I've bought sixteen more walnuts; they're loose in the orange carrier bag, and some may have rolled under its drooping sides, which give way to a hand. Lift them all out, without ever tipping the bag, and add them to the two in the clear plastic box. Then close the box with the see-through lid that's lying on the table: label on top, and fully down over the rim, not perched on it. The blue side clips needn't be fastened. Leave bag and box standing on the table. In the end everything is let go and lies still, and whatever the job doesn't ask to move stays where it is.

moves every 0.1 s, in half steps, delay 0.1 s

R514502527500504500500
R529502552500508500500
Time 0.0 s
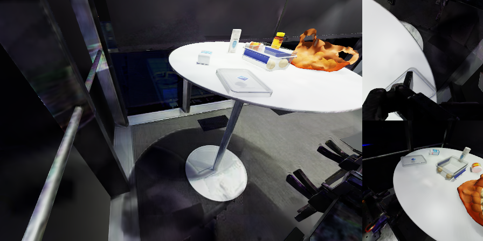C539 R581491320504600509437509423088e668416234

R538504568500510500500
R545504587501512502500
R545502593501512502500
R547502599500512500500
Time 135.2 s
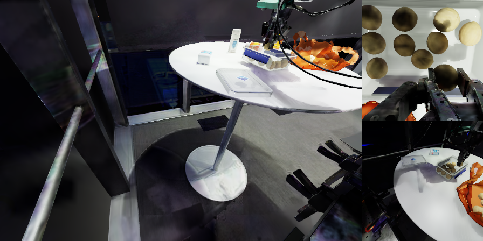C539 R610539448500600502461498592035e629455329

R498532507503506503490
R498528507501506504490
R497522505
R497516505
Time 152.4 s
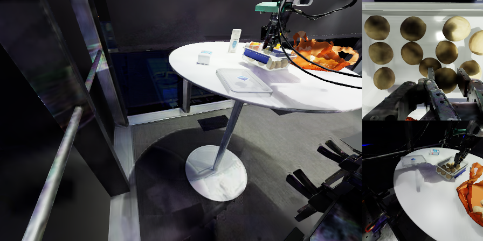C539 R609542444500600500462500592039e629453327

R501500498500502500514
R501500498500502500505
hold
hold
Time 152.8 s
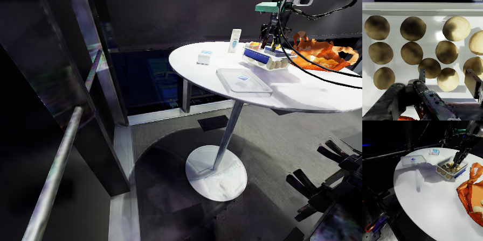C539 R609542444500600500462500592057e629453327

hold
hold
hold
hold
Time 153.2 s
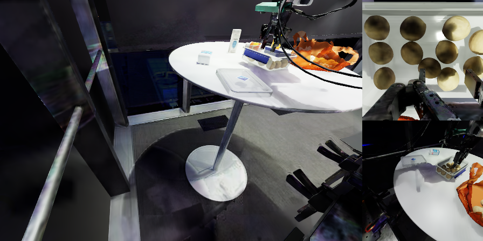C539 R609542444500600500462500593057e629453327

hold
R499458498
R499414498
R503368497499496502500
R510338497499494502500
R543340496500490506500
R574356498500484508500
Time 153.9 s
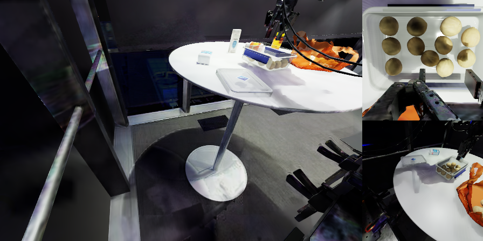C539 R610525443499600499462500593057e631449326

R598406495498482507500
R605444495496482507500
R598474495494482508500
R567490496495484505500
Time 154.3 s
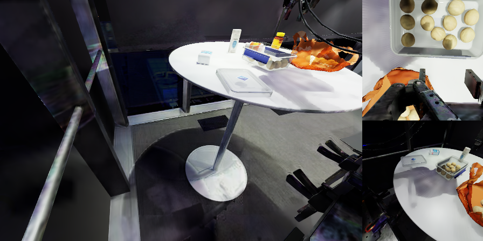C539 R624510442497600498458500591057e637445324

R563494497495484505500
R565494496497482505500
R577492495498482507500
R565492496498484507500
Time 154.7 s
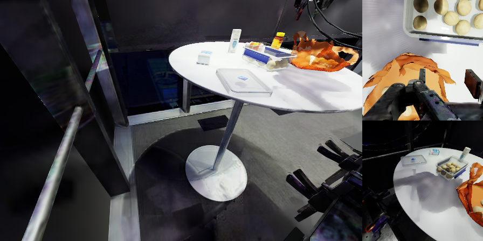C539 R636510442495600496453502588057e642444325

R571492494498484507500
R575490493498482507500
R581490494500482506500
R565490496500484506500
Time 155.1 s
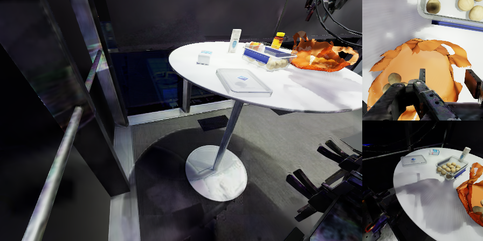C539 R648510441494600494448502586057e647444325

R569492495501484504500
R573494492501482504500
R581496492501482504500
R568498491499484502500
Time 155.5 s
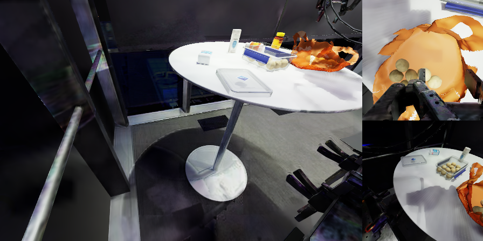C539 R660510440492599493444501583057e651444325

R568514485497484503500
R566530483494484502500
R569544480492482502500
R556542484492486500500
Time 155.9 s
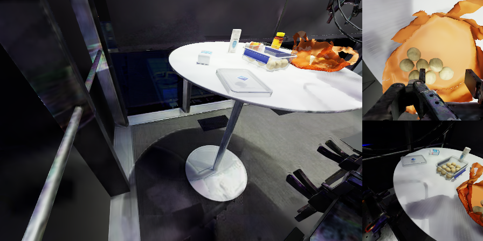C539 R670512437491599491440502580057e655444326

R543558482488486501500
R529570477486486502500
R524584475484484502500
R520570482486486502500
